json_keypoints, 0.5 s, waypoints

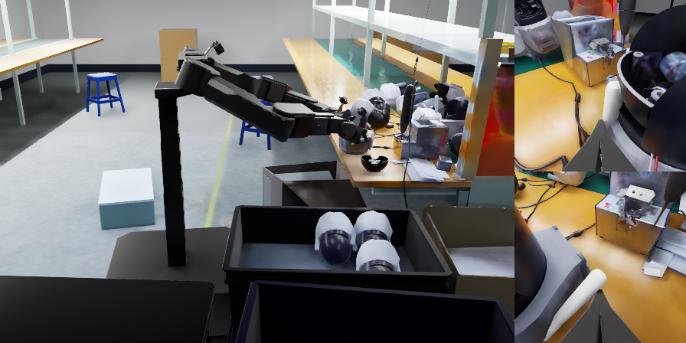R 788 -176 81, 80 34 -50, 39 -92 -1, 0. L 795 -14 94, 71 -66 -26, -68 -73 -1, 0. Base. Camera 101 -2050 658, 12 93 -34, 99 -13 0
{"right": {"points": [691.8, -216.7, 140.2, 783.7, -166.4, 80.8, 791.5, -184.8, 80.6]}, "left": {"points": [710.1, 64.8, 124.6, 788.3, -21.3, 93.8, 802.0, -6.7, 94.0]}, "base": [0.0, 0.0, 0.000]}

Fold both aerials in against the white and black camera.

{"right": {"points": [692.6, -210.8, 140.1, 783.8, -159.7, 80.3, 791.7, -178.1, 80.2]}, "left": {"points": [709.5, 63.7, 129.7, 787.8, -22.8, 100.0, 801.4, -8.2, 100.0]}}
